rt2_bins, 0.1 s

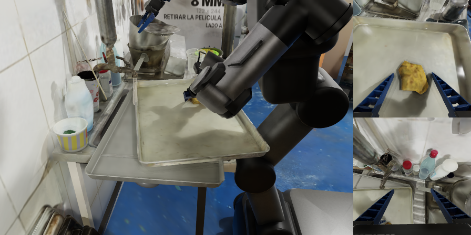R 497 -324 463, 59 16 -79, 26 -97 -1, 100. L 235 -202 199, 30 -62 -72, -90 -43 0, 98. Camera 190 879 748, 11 -85 -51, -99 -12 0

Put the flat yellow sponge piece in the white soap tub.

0 128 128 128 128 128 128 1 128 128 128 128 128 128 113
